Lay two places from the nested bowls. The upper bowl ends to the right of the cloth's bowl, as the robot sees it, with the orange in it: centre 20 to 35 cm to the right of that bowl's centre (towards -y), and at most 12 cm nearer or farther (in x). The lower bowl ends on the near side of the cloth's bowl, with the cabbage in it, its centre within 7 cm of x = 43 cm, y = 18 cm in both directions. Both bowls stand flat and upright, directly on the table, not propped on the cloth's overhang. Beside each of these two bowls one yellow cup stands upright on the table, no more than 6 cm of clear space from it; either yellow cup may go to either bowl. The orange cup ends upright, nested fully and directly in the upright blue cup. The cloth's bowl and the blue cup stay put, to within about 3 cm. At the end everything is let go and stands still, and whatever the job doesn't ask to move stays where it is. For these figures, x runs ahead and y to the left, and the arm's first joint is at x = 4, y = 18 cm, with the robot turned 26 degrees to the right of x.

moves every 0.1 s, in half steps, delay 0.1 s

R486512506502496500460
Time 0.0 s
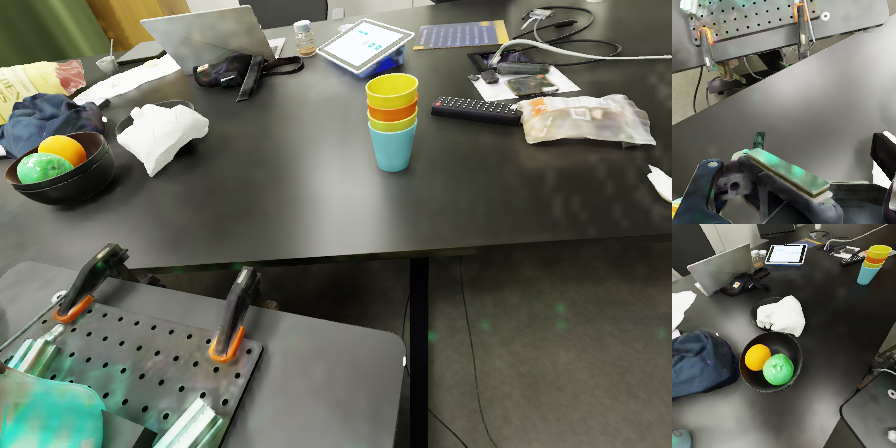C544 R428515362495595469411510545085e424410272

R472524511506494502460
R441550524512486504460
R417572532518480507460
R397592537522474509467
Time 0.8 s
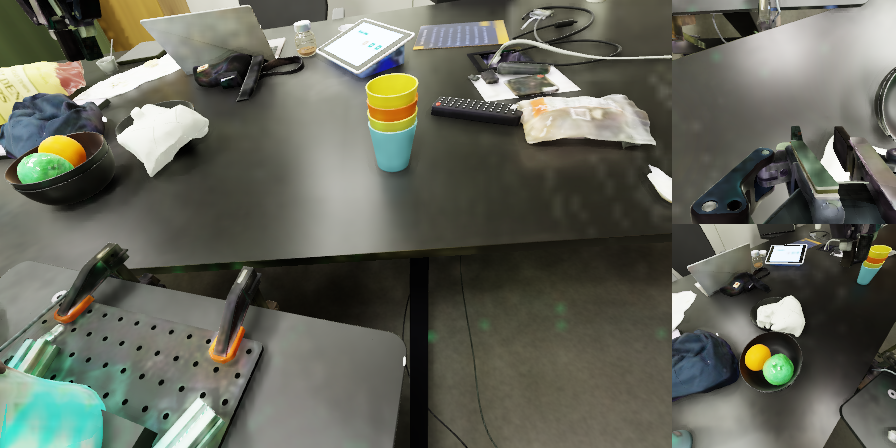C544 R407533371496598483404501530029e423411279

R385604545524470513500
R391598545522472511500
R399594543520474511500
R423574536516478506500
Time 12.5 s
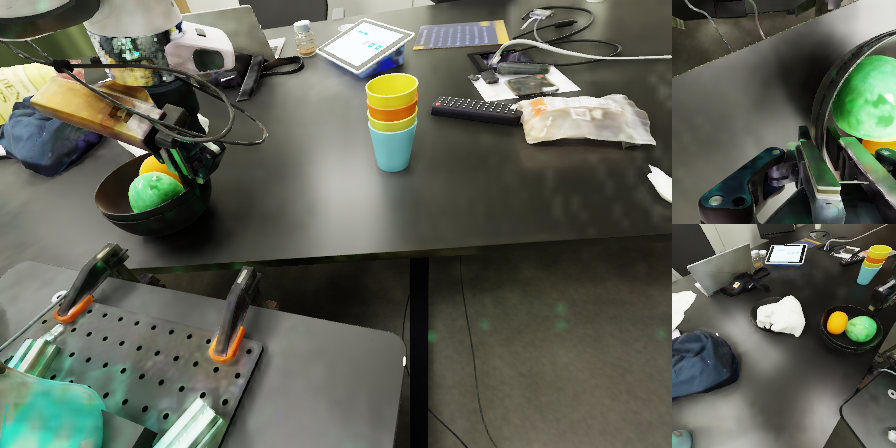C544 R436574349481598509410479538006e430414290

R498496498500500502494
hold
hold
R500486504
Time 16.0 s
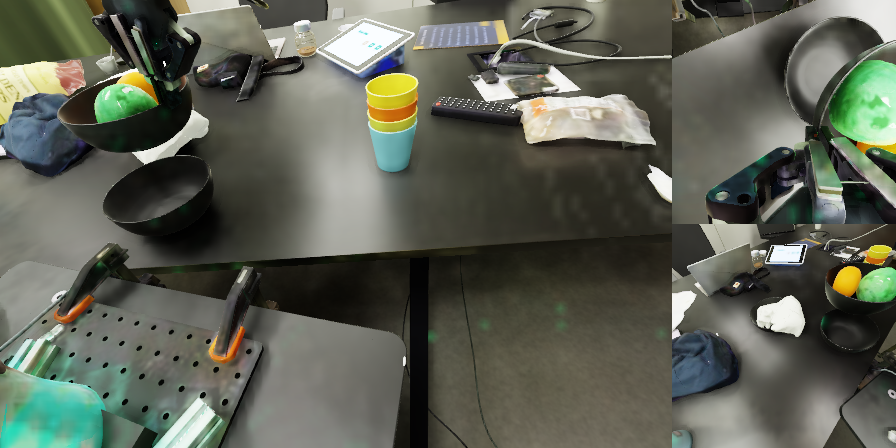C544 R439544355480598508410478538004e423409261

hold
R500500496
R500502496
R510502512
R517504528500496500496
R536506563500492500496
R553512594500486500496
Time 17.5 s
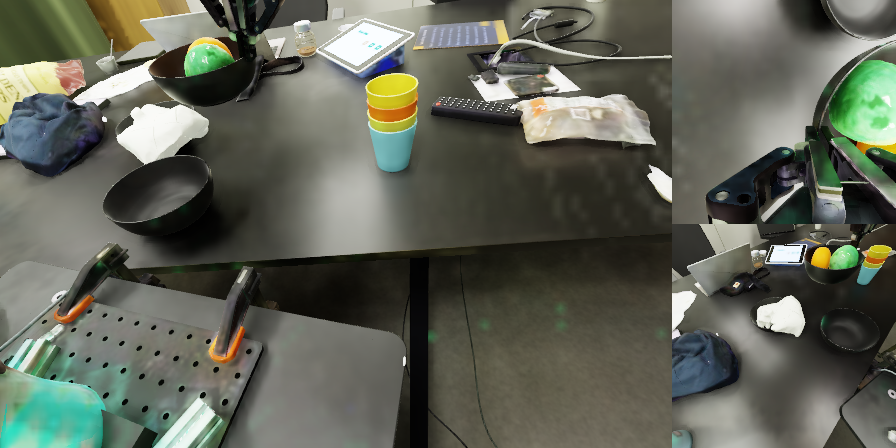C544 R460544391481598508405480525004e438416293

R586560644494474504496
R582580634496474502496
R567610608496478502496
R552632583494484502496
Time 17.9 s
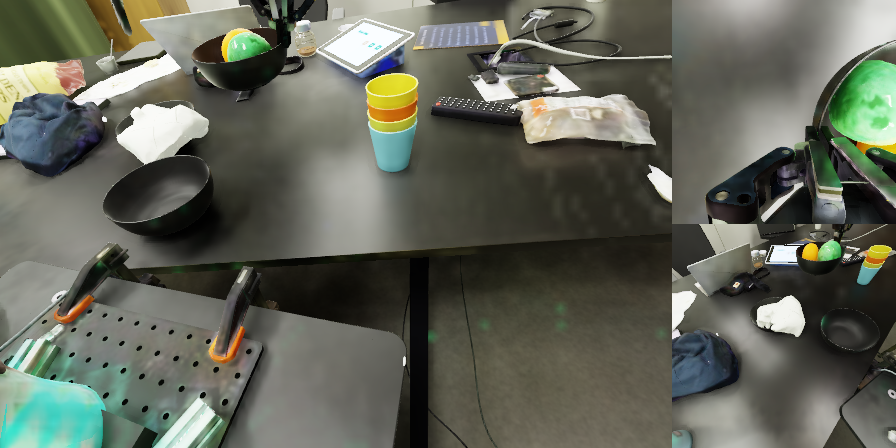C544 R472549412480598506403479515004e447428310

R534644555494488502496
R525646539496490502496
R519626527498492500496
R517606523500494498496
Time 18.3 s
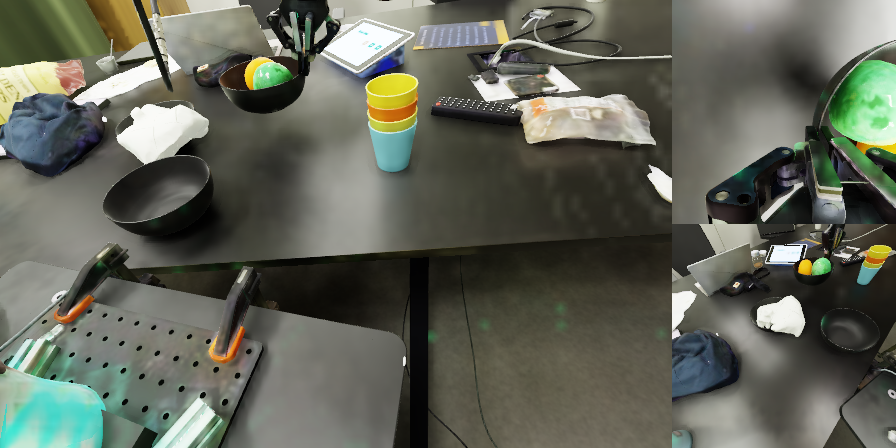C544 R475566417478598502403478513004e452439321

R515584518500494498496
R514570516502494498496
R512552514502492498496
R510542510502492498496
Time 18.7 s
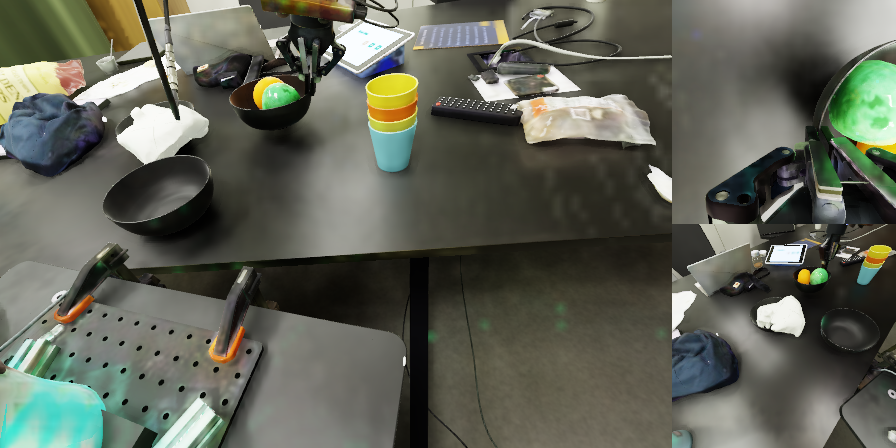C544 R476573418478597502403478514004e454444324

R510534510502492498496
R510532508502494498496
R508530508502494498517
R508530506500494498517
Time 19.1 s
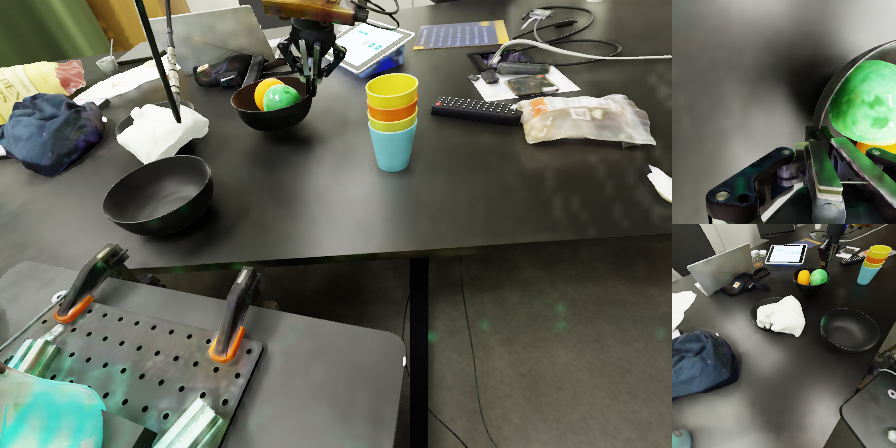C544 R476574418478597502403478513004e454445325

R508528506500494498516
R506522504500496498507
R506518502
R506514502
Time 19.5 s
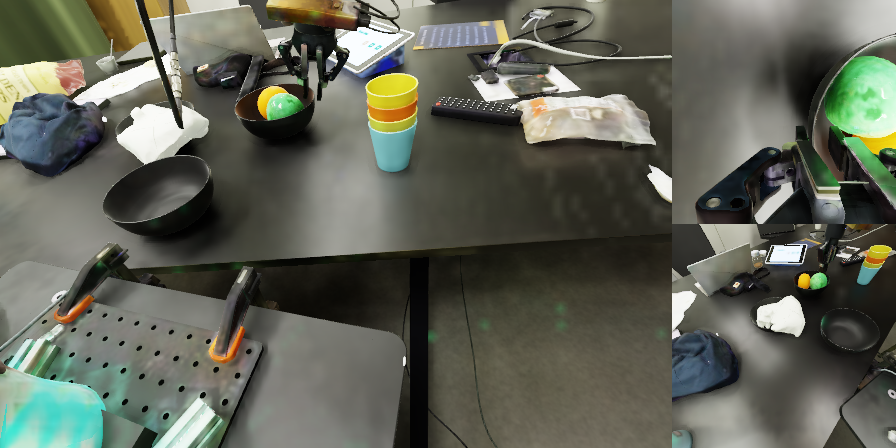C544 R476576419478597502403478511021e455446326

R504514500
R504512500
R504510500
R502506500
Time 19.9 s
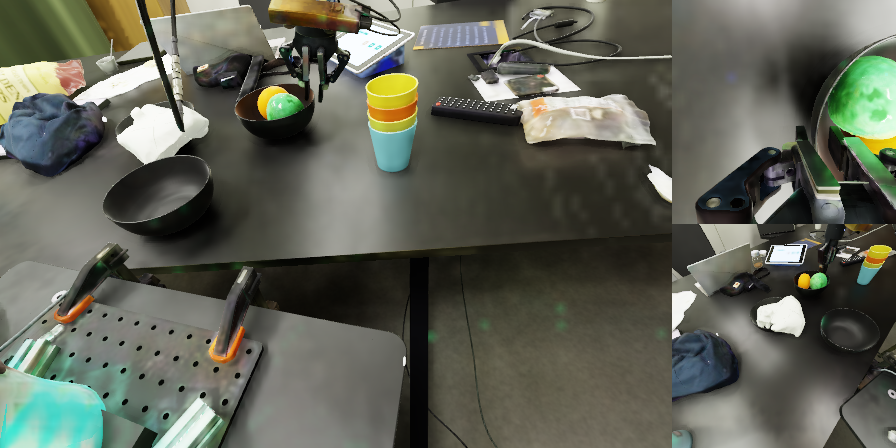C544 R477577419478598502403478511021e455447326

hold
hold
hold
hold
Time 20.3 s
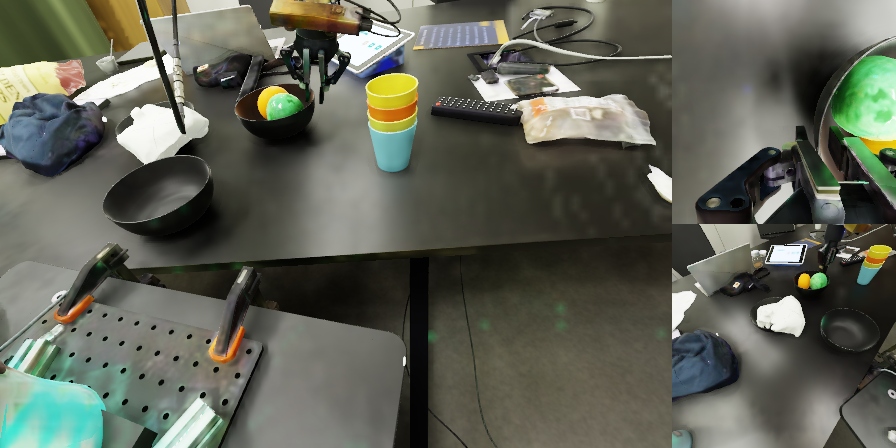C544 R477578419479598502403479510021e455447326

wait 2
R504476498
R508454498
R494424492500478490540
R479400481501456478540
R425418466499440474540
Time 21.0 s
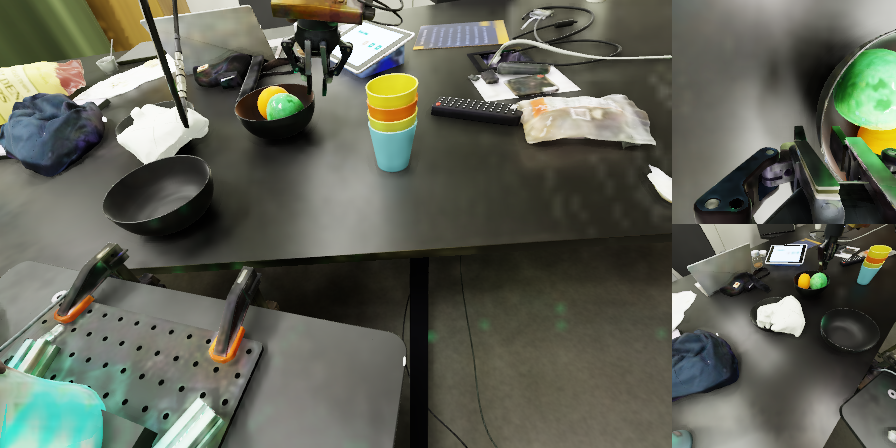C544 R479573421483598503402482505028e453446325

R377446449497436472540
R376476442497448476540
R398494445501458482533
R445496452500476488524
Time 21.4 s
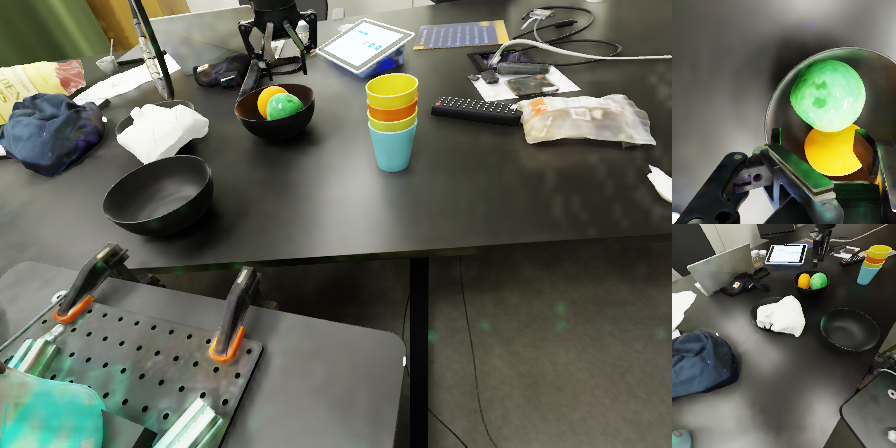C544 R461566419497600500404497472070e444437322

R485494460500490494515
R505490468500498498505
R509490474
R505490478
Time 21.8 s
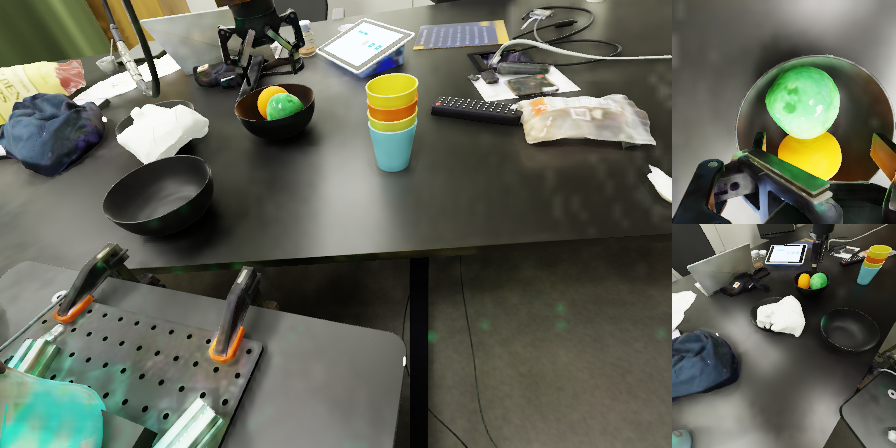C544 R459567417499600500405499468085e441435321

R501492480
R498492484
R498492488
R498496494
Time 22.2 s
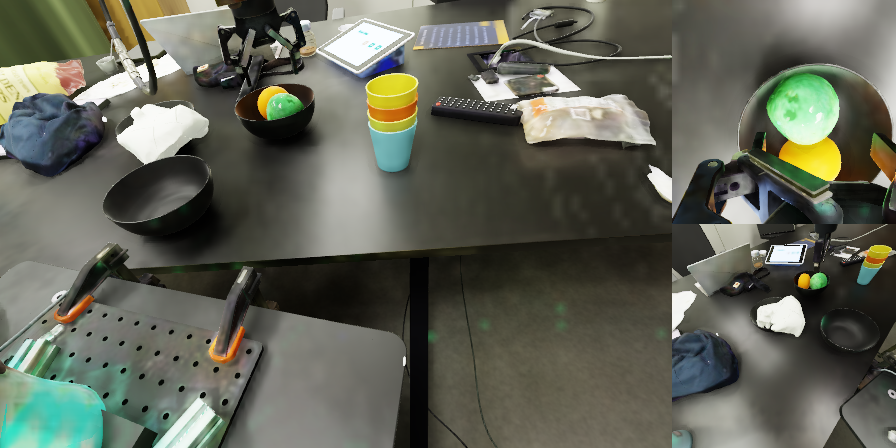C544 R460566414500600500405500468085e441434319

hold
hold
R496502504
R496502504
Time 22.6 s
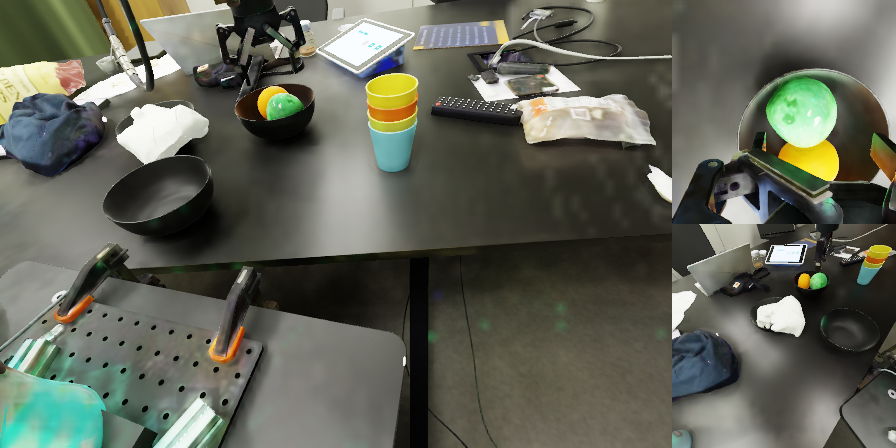C544 R459565414500600500405500468085e441433319

R498502504
R500502504
R500502504
R500502504
R500502504
R500502504
R500502504
R500502504
R500502504
R500502504
R500502504
R500502504
R502512504500490500500
R504522504500480500500
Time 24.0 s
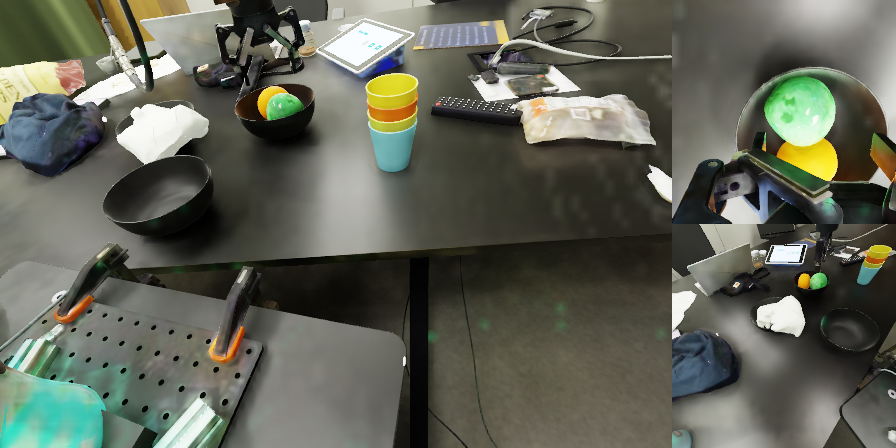C544 R459565414499600500406499467085e441433319

R508538504500464500500
R512548504500454498500
R514558504500454498500
R512562506500460498500
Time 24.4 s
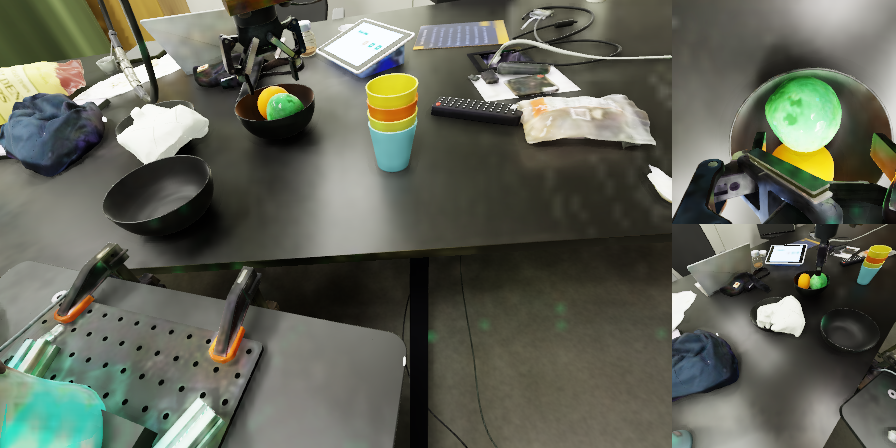C544 R460571414499600500414499450085e443436321

R508560504500474500500
R506556504500484500500
R504548502500492498500
R504542502
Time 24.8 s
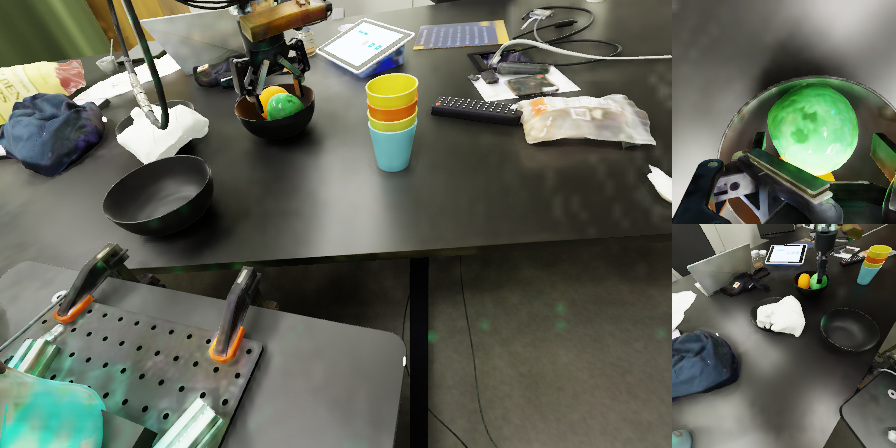C544 R460580414499600499419499441085e445441325

R504536502
R504532500
R504522502
R504512502
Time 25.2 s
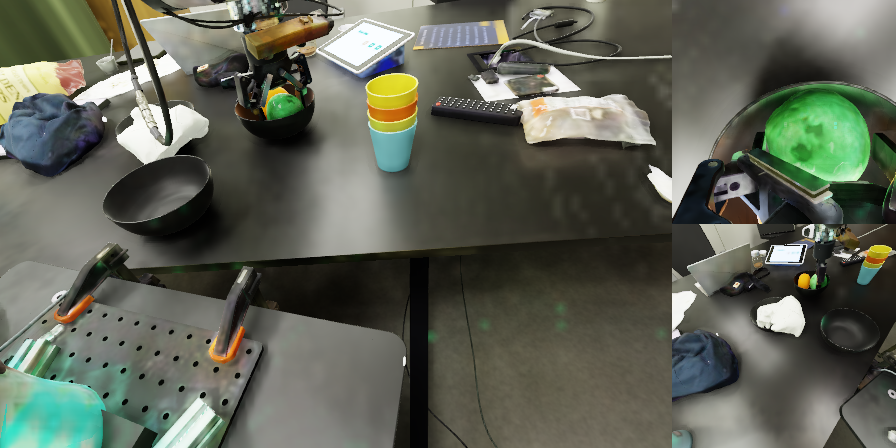C544 R460586414499600500420499441085e446443327

R506504502
R506500502
R506496500500498498460
R504496500500498498460
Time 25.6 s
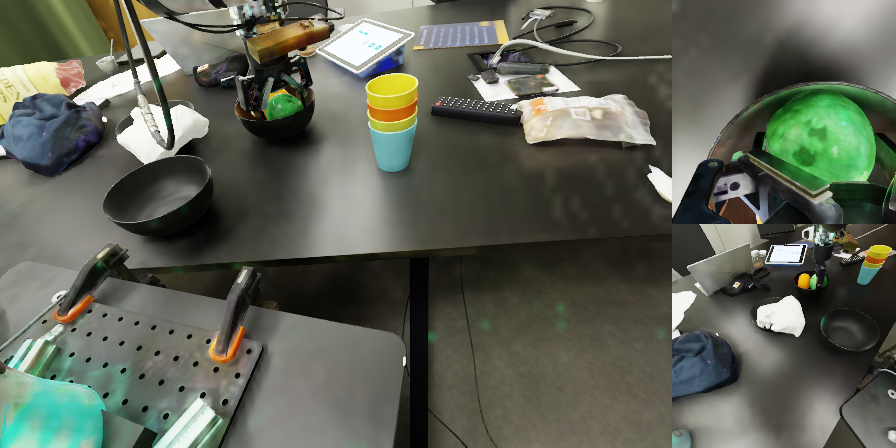C544 R460586414499600500420499440082e446444327

R504496498500500498460
R502498496500500498460
R502500494498500498460
R502500494498500500460
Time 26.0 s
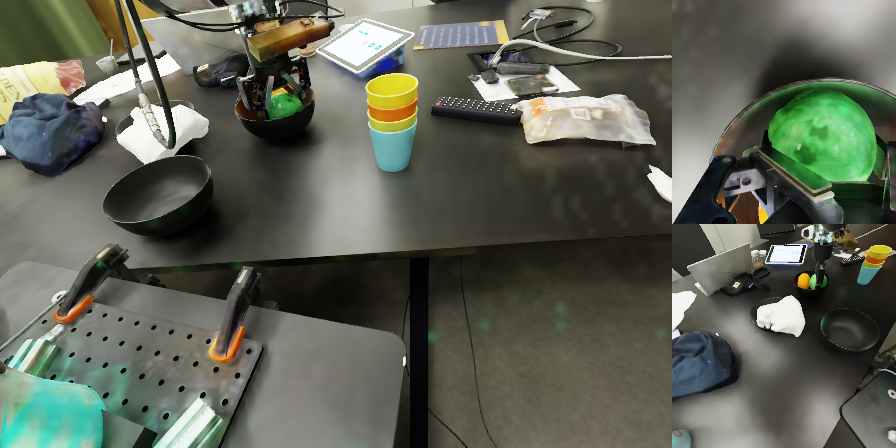C544 R460586415499600500420499440073e446444327

R502500494
R502500494
R502500494
R502500494
R502500494
R502500494
R502500494
R500500494
R500500494
R500500494
R500498494
R500498496
R500498496
R500498496
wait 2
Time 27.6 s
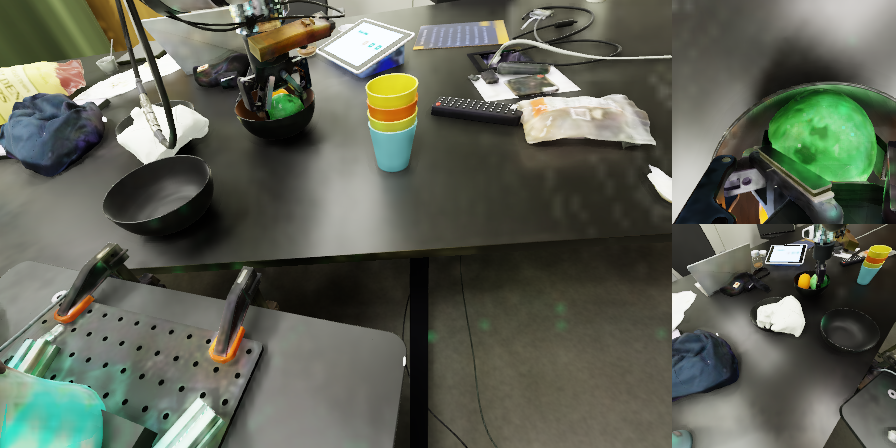C544 R461586414499600499420499440073e446444327

hold
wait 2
R498476500
R498454500
R498416502
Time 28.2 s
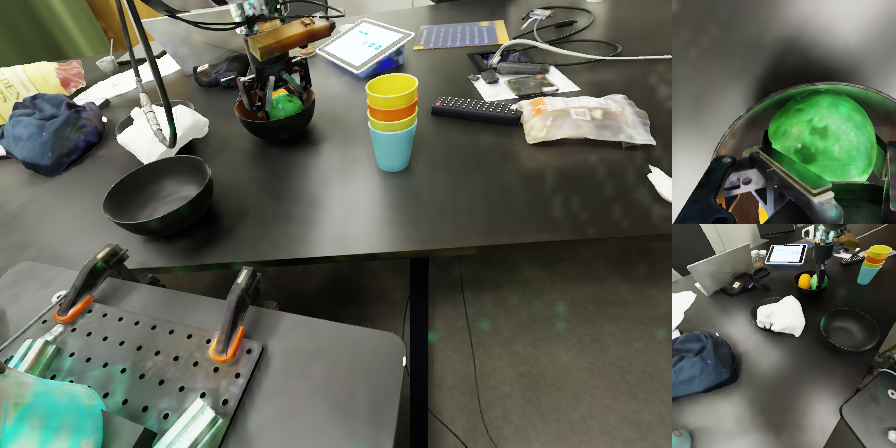C544 R461585414499600498420498440073e446442326

R498382502502502500490
R482354483504508500490
R465340465504512502490
R430366424504516502490
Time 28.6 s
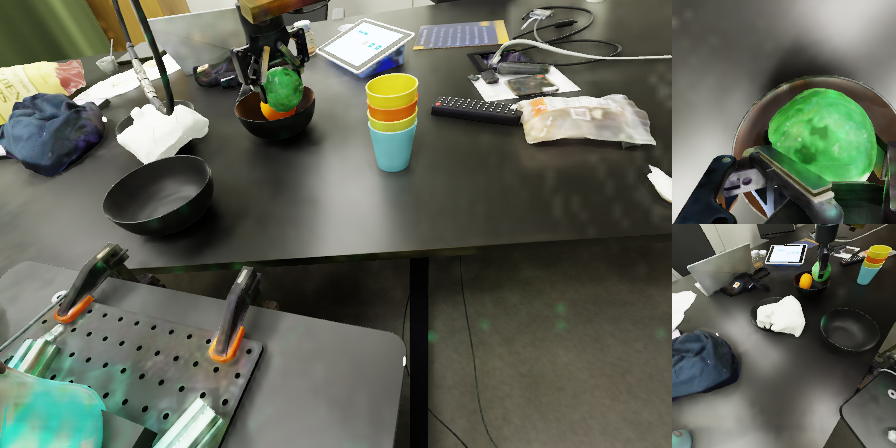C544 R462567414501600498419500441073e443434319

R403396391502518502490
R384440363502518502490
R376468350502518502490
R376484348506518502490
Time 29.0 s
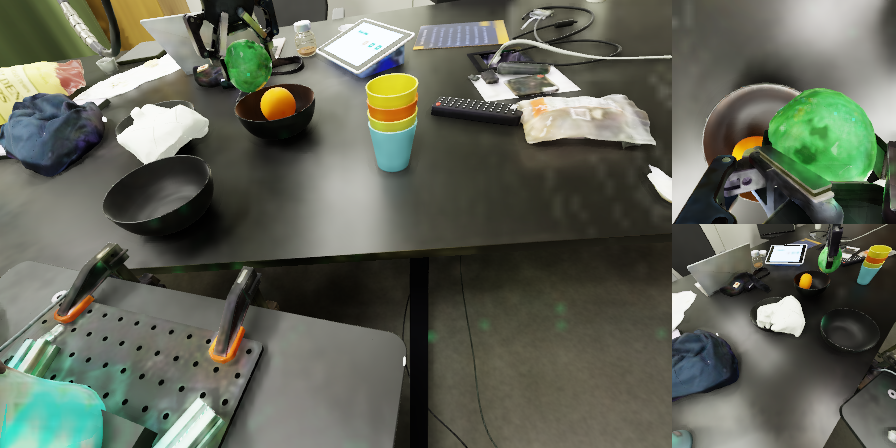C544 R448556397501600496416498446073e437422305

R380490355510518502490
R384498359512520502490
R388504363512520500490
R396512373512518500490
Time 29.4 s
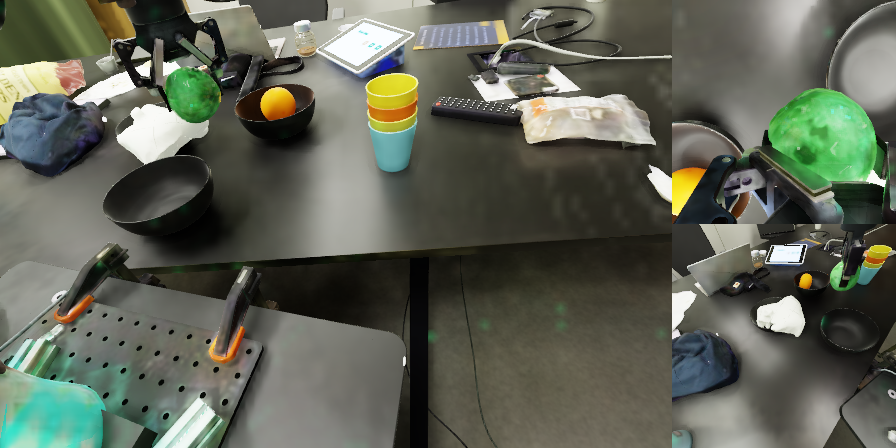C544 R431558375500600495412497452073e429415291

R401518383512518500490
R422516412512516500490
R440512438512514500490
R465502475512510500490
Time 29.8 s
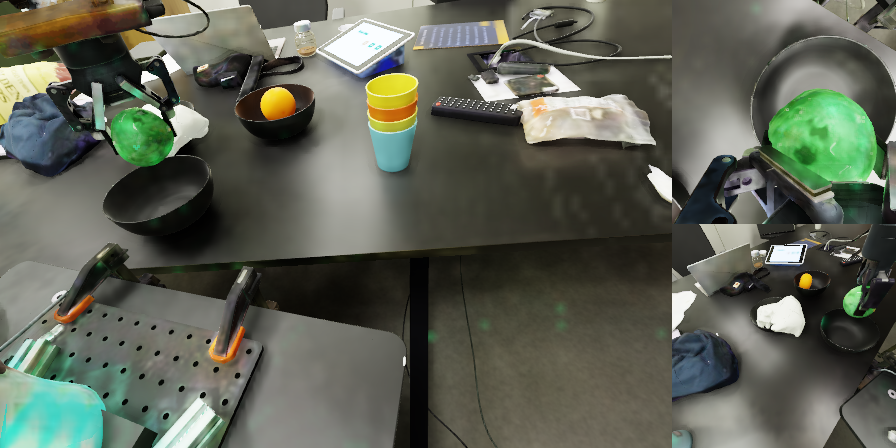C544 R419562358500600495410498456073e425412283

R478494499512508500490
R486488516512508502490
R487488520512506502490
R487488522510506502490
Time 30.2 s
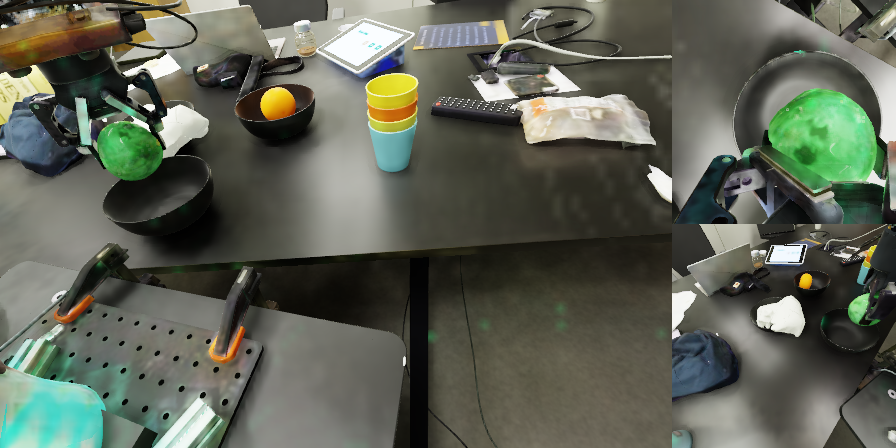C544 R417563354501600495410499457073e424411280

R487488520510506502490
R488490516508504502490
R490492510506502500490
R494496504
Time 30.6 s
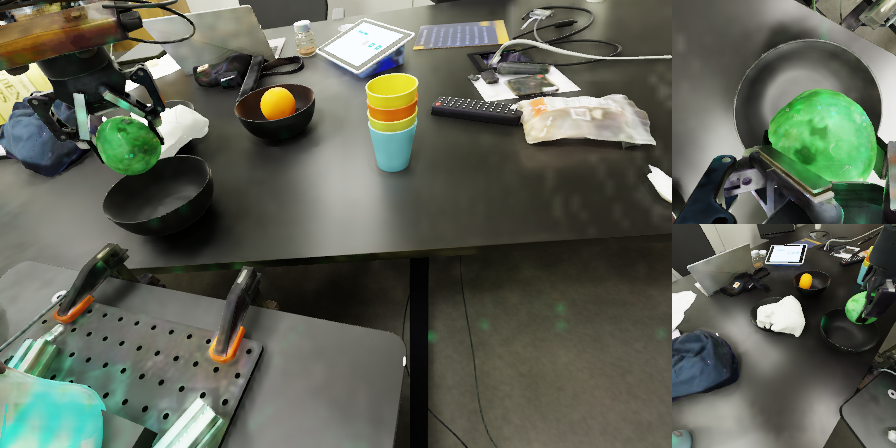C544 R416562357500600499409499459073e423411280

hold
hold
hold
hold
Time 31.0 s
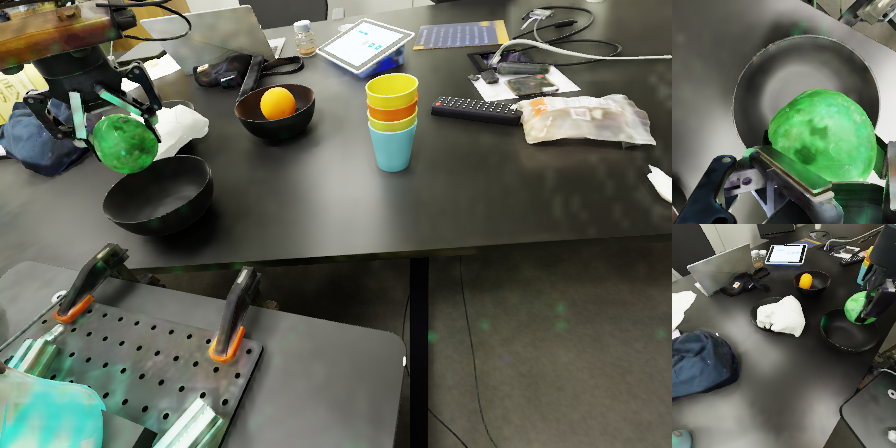C544 R415561357500600500409500460073e423411279

hold
R502520500
R504540500
R504568498
R506590498
R506602500
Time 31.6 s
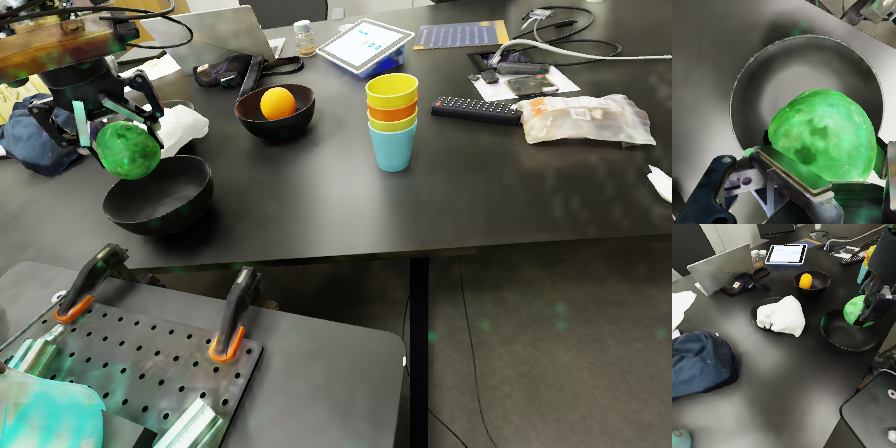C544 R415566356501600502409501459073e424413285

R508608504
R506596506
R504584512
R502568516
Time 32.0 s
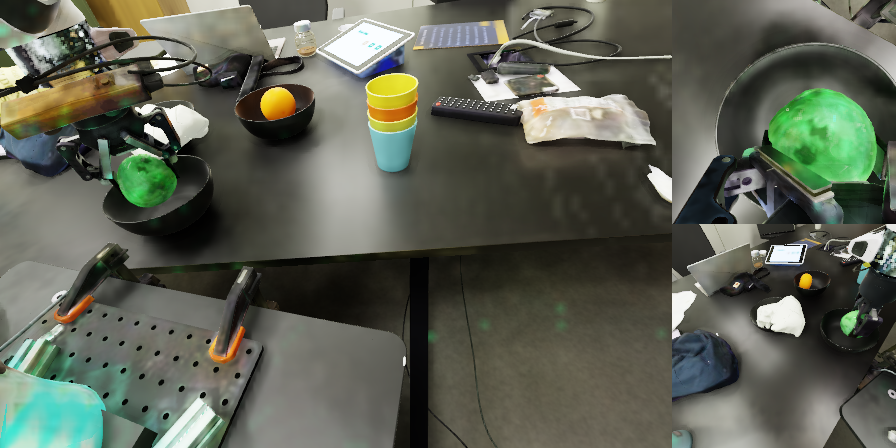C544 R416579354500600501408500460073e427417297

R502556516
R504540516
R504528514
R506520512
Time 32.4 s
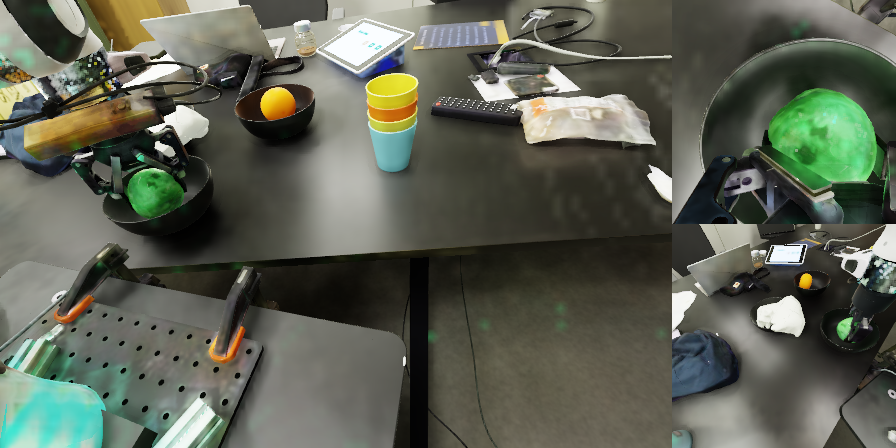C544 R415584355499600500408499460073e428420304

R508516512
R508512510498498500514
R508510510498498500512
R508510508498500500512
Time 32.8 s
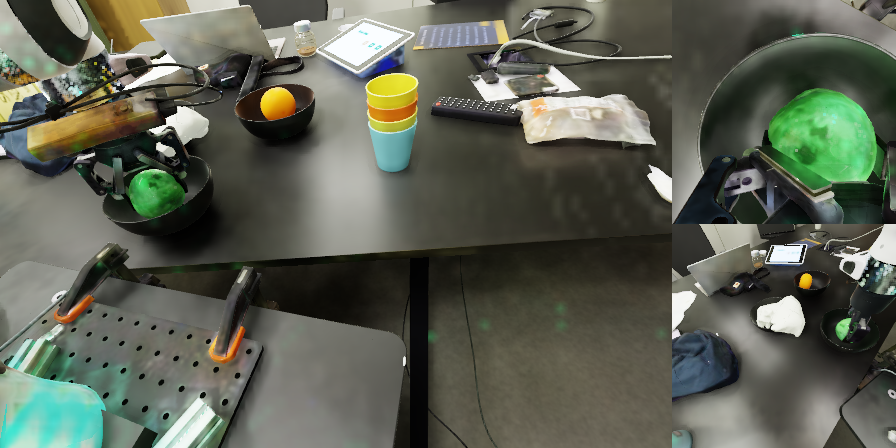C544 R415584356499600501408500460078e428421305

R508508504498500500507
R508506502
R508506500
R508504500
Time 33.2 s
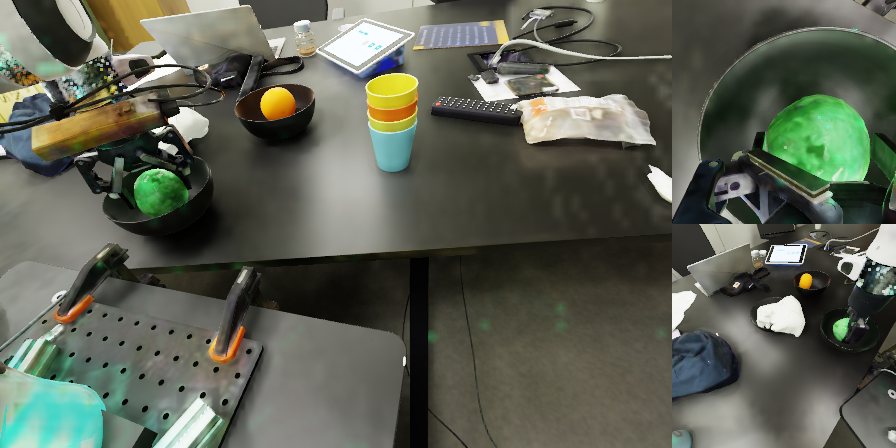C544 R415585356499600501408499460085e428422306

R506504500
R504502500
hold
hold
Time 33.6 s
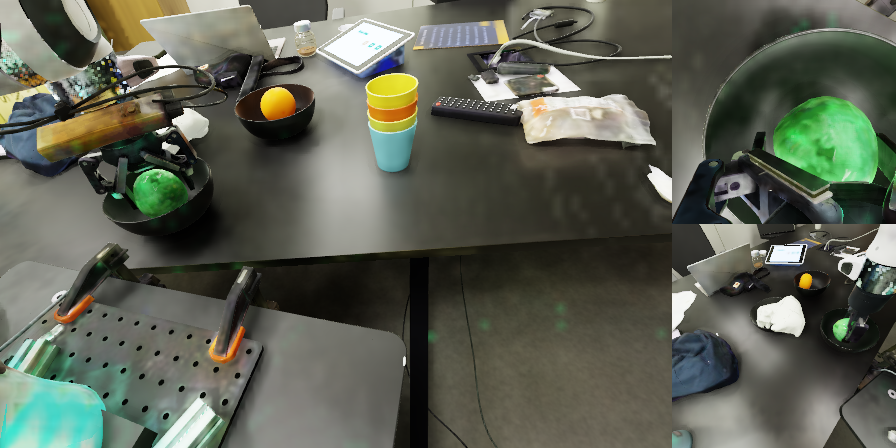C544 R416585356499600500408499460085e429422306

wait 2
R498476498
R500452498
R514410500
R530372503
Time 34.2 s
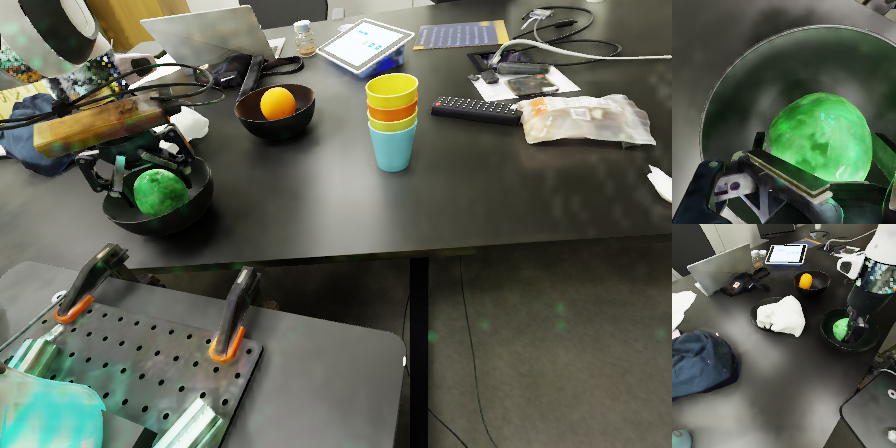C544 R415582357498600499408498460085e429420302

R576360506500504500460
R616364507500506500460
R644376506500508502460
R652386508500510504460
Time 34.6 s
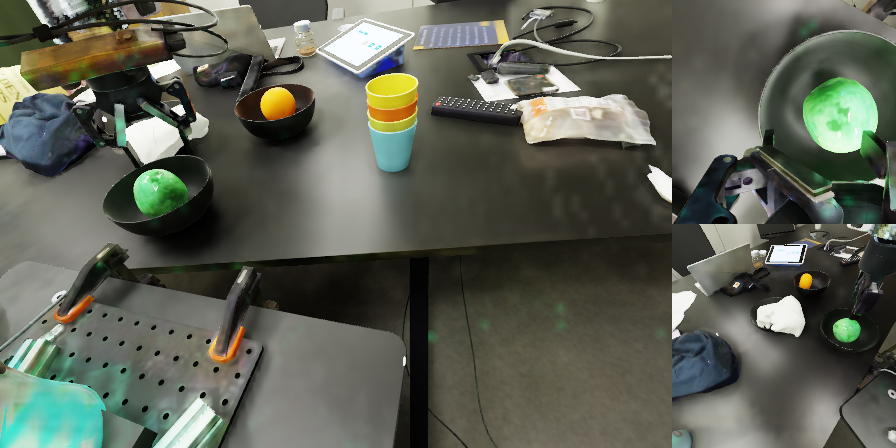C544 R429564361498600499407498463062e428413287

R652400516500512508468
R649412522500512510478
R651434528500512512487
R653450532500512512500
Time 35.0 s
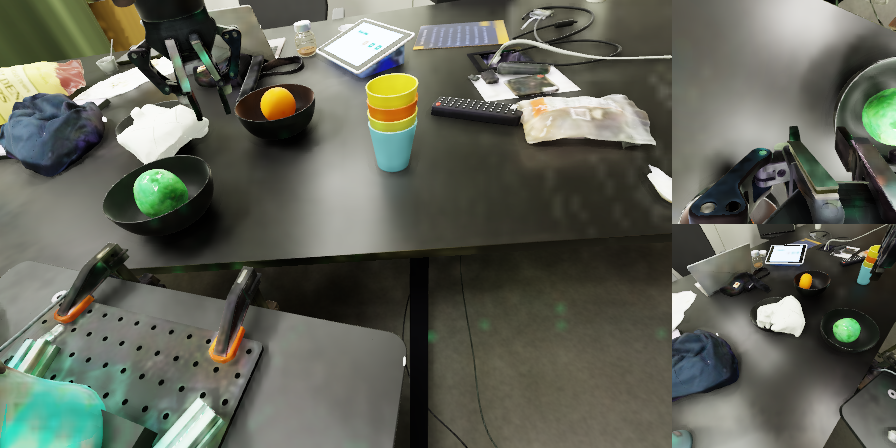C544 R455550364497600498405496469030e430411279

R657472538500510512500
R659490543500510512500
R661504547498510514500
R665510551498510514500
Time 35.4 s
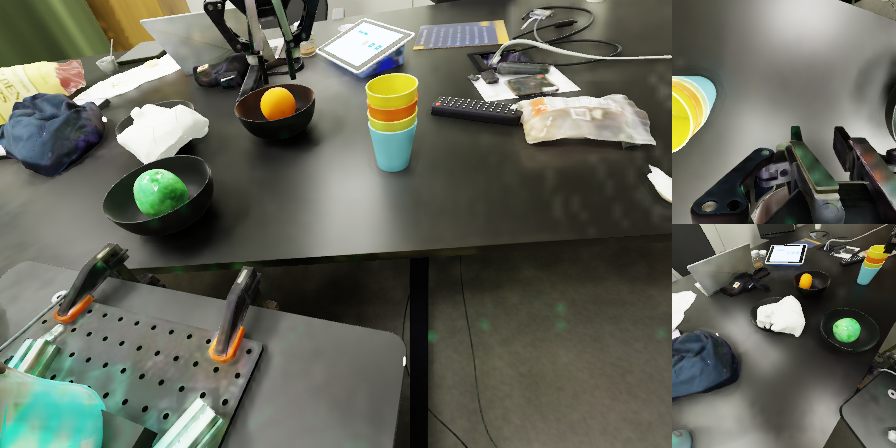C544 R480545367494600499403493476029e437413283

R667512553498508514500
R668512557498508512500
R660512557498508512500
R654512556500508512500
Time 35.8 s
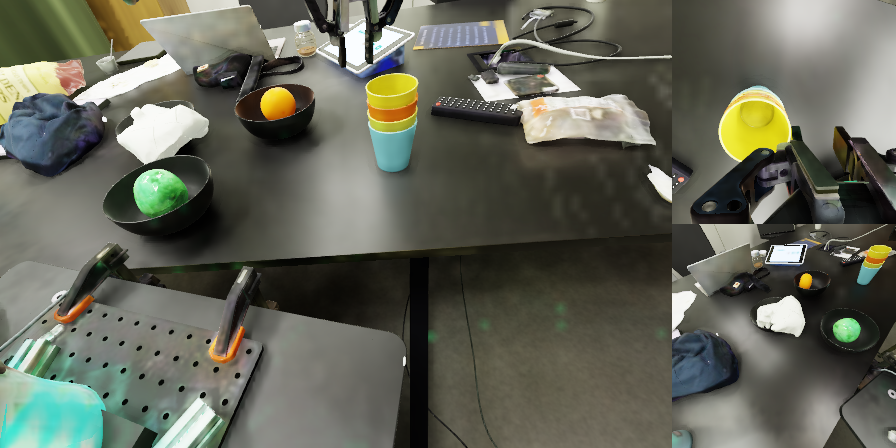C544 R507545372490599497402490481029e449419293

R623512551500506512500
R593512547502504510500
R549510539502502510500
R519508533504500508500
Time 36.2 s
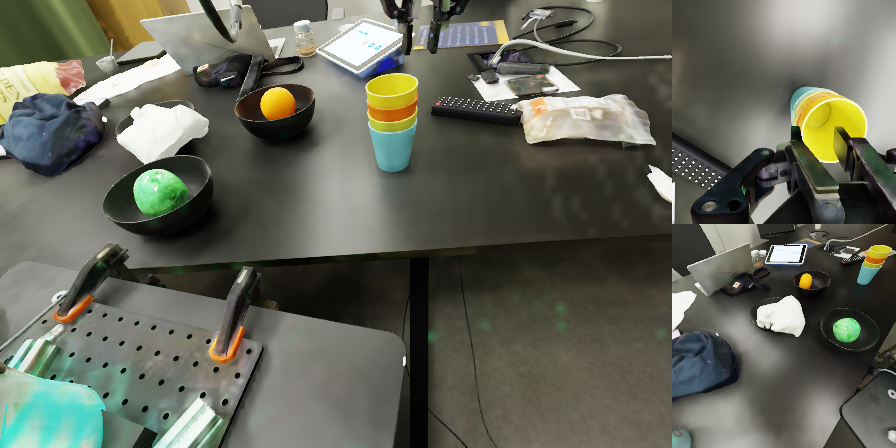C544 R523546375488599496402488485029e459425299

R499504526504500506500
R493502520504500506500
R490500516504500506500
R490500514504500506500
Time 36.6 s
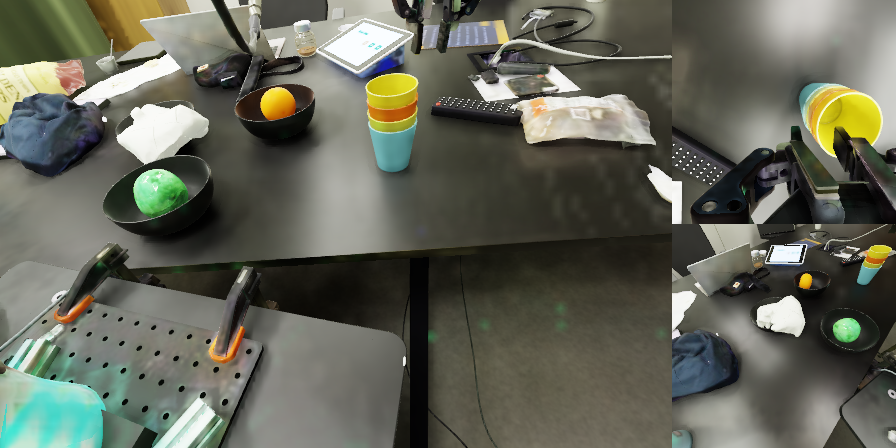C544 R525547377487599496402486485029e461428302

R492500512
R496502508
R498502504
hold
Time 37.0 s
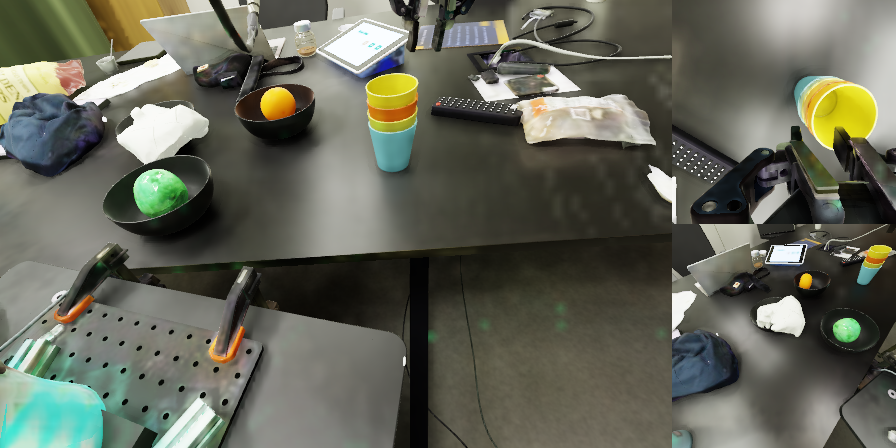C544 R524547379485599498402484485029e461428302

hold
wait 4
R494520498
R488540498
R486558498
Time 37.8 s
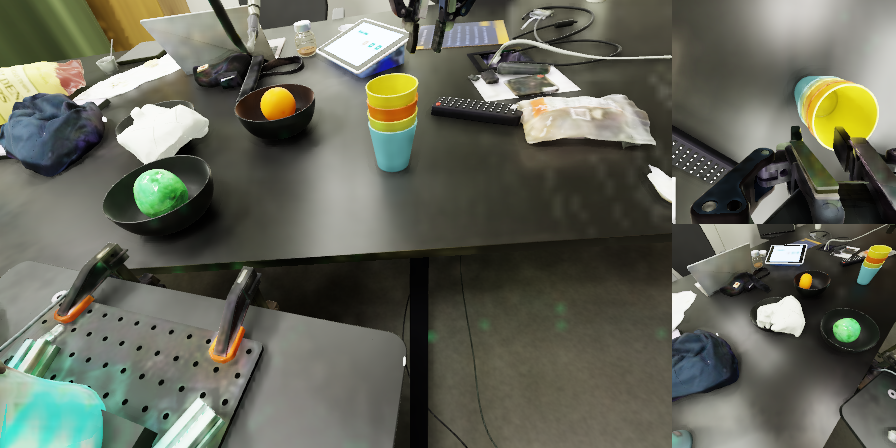C544 R524548379484599497402484485029e461429303

R486572498
R490566500
R492556500
R496534500
